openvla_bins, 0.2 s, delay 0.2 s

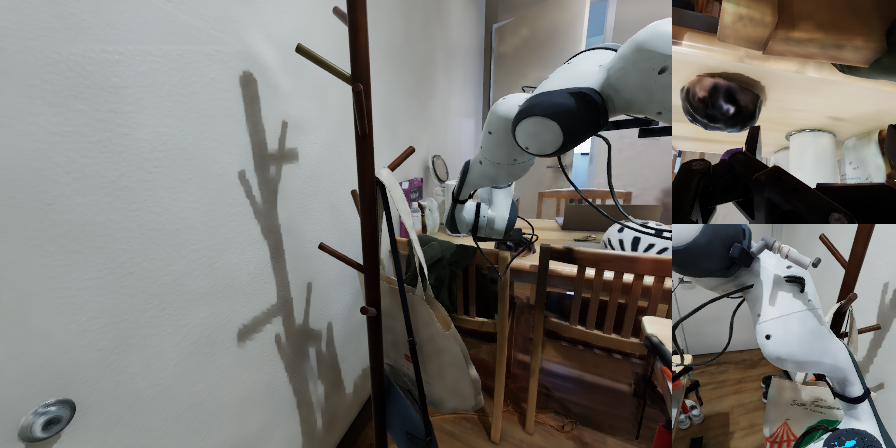R 558 39 1052, 34 47 82, -93 5 36, 88. Camera 502, -10 -97 -24

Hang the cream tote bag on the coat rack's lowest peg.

120 132 114 121 119 128 241
